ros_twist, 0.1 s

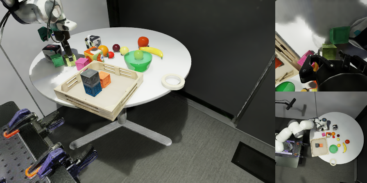R 548 403 39, 0 0 -100, 31 95 0, 82. Camera 190 -440 483, 57 50 -65, 65 -76 -1

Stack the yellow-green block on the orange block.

twist: {linear: {x: 0.000, y: -0.003, z: -0.005}, angular: {x: 0.00, y: 0.00, z: 0.00}}
gripper: {position: 0.082}
